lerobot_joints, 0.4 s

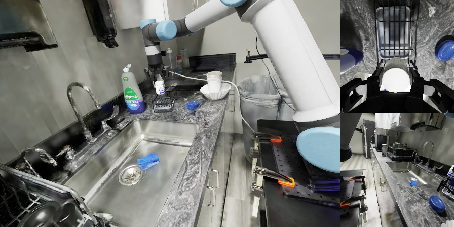R joints -211 -57 71 -103 -90 50, 678 -252 315, 0 0 -100, -99 -16 0, 44. Camera 284 524 574, 37 -81 -46, -93 -35 -15
{"j1.pos": -211.0, "j2.pos": -57.3, "j3.pos": 70.7, "j4.pos": -103.3, "j5.pos": -90.0, "j6.pos": 49.6, "grip.pos": 52}

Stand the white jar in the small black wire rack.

{"j1.pos": -210.8, "j2.pos": -53.5, "j3.pos": 65.0, "j4.pos": -101.2, "j5.pos": -90.0, "j6.pos": 49.7, "grip.pos": 5}
